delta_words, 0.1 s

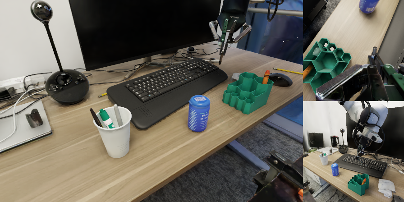R 224 190 583, -23 91 -36, -92 -8 39, 7. Camera 368, -2 54 84, 100 4 0

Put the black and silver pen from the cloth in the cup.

R left 43 up 14 near 21 tipnear 6 cw 3 tipleft 4 close 7
